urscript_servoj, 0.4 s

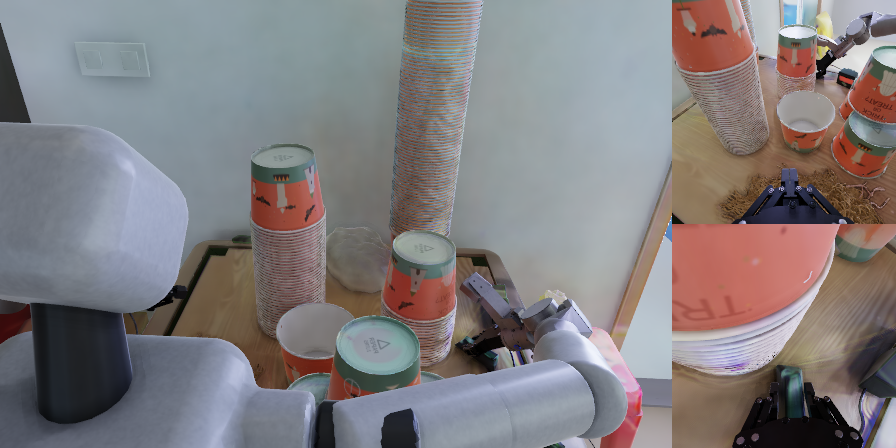R joints 69 62 -98 -45 55 -4 42, 559 -493 24, 58 33 -75, 65 -74 18, 29. L joints -47 77 53 -128 -72 25 -16, 400 81 264, 43 -80 -41, -88 -47 0, 0. Camera -281 -222 810, 86 4 -50, 5 -100 1
servoj([1.1987, 1.0769, -1.7155, -0.7901, 0.9560, -0.0705, 0.7328]) # right
rq_move(148) # right
servoj([-0.8203, 1.3502, 0.9222, -2.2381, -1.2623, 0.4297, -0.2734]) # left
rq_move(255) # left

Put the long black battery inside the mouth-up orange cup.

servoj([1.2071, 1.0483, -1.6958, -0.7723, 1.0134, 0.0426, 0.6961]) # right
rq_move(204) # right
